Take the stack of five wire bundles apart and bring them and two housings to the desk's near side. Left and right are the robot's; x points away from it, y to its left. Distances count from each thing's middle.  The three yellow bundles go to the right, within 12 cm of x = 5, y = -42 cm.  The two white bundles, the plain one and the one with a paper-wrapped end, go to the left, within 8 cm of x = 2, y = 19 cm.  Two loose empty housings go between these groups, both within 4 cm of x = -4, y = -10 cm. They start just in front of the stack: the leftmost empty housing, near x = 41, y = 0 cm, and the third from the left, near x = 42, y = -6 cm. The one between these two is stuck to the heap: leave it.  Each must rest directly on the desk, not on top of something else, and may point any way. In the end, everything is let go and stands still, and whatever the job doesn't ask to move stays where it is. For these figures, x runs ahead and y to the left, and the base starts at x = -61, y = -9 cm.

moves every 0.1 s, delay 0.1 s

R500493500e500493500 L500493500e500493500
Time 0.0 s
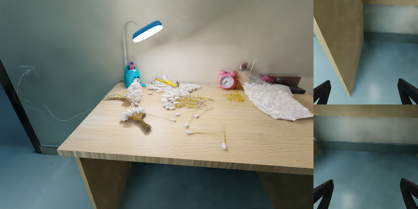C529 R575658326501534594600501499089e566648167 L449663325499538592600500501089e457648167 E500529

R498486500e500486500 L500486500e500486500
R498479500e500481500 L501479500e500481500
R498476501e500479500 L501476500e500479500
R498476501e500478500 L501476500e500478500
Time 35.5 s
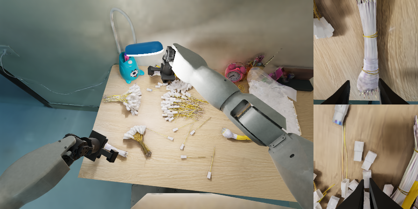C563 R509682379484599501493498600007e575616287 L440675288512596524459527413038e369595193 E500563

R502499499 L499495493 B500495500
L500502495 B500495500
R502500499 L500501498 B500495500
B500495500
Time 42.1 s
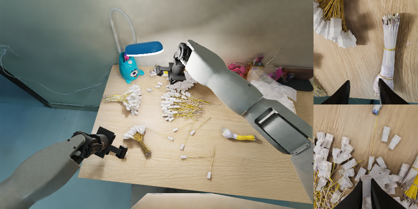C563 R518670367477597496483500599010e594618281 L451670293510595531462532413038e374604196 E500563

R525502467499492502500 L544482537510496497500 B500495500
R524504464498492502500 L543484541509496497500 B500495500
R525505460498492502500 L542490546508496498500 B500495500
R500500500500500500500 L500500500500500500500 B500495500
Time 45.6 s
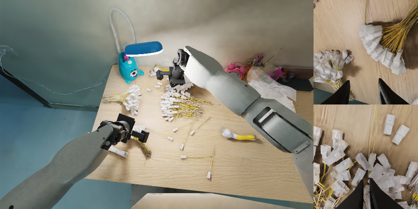C563 R519679369482598498484500599008e593617283 L468667308509590542467542416038e389622206 E500563

R494501497499488500500
R494501497500488500492
R494501496500487500492
R496505496500492499500
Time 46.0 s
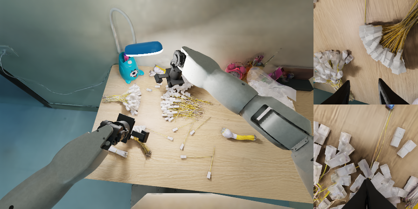C563 R517680368482598495467499594000e591616285 L468667308509590542467542416038e389622206 E500563

R498508497
R498509498
R499508498
R500506499
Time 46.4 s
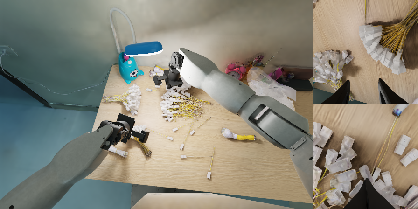C563 R515682367483598494463499593000e590616285 L468667308509590542467542416038e389622206 E500563

R499504499
R500503498
R500502498
R501502498
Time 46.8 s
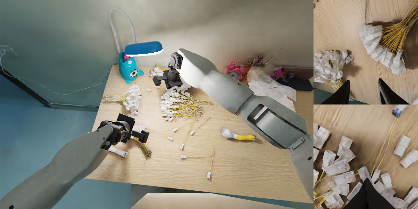C563 R515683367483598494463499593000e589616285 L468667308509590542467542416038e389622206 E500563

R501502498
R501502498
R500501498
R500501498
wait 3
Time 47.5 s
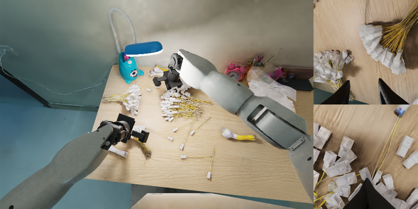C563 R515683367483598494463500593000e589616285 L468667308509590542467542416038e389622206 E500563

hold
R500501500
R500503500
R500504500
R500504499
R500502499
R500501500
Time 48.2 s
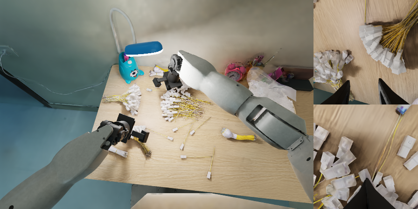C563 R515685367483598494463500593000e589616285 L468667308509590542467542416038e389622206 E500563

R498500501
R497500501
R496499501
R495498501
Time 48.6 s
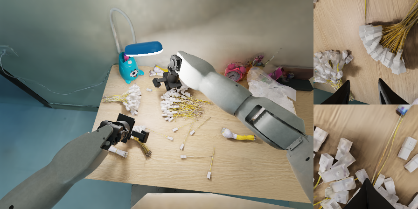C563 R514686367483598493463500593000e588617285 L468667308509590542467542416038e389622206 E500563

R497498501
R499498501
R500497502
R501497502
